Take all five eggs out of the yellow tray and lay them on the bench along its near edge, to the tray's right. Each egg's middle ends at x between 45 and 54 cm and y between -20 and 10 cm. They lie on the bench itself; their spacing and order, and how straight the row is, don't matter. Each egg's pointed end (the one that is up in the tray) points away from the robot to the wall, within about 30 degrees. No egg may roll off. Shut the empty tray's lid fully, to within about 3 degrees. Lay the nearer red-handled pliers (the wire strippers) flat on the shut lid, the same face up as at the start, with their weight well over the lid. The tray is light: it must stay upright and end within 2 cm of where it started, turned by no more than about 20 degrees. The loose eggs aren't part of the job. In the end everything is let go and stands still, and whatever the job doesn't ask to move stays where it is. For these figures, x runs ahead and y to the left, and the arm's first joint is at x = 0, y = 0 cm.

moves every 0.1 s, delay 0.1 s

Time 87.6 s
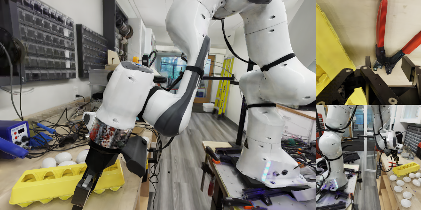C512 R458585330464593498502499400052e551447371

R507497505502499498500
R506497505502499498500
R506496505
R504496504
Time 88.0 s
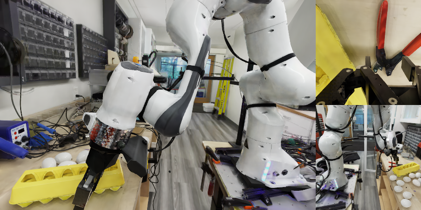C512 R459585330465594499503500400052e552447371

R503496503
R502498501
hold
hold
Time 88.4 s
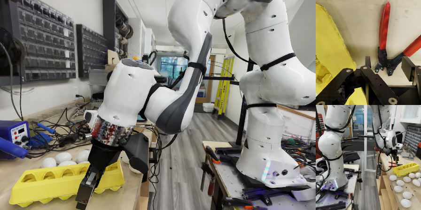C512 R460584331466594500503501400052e553446371

hold
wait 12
R499515499
R499529499
R498540499
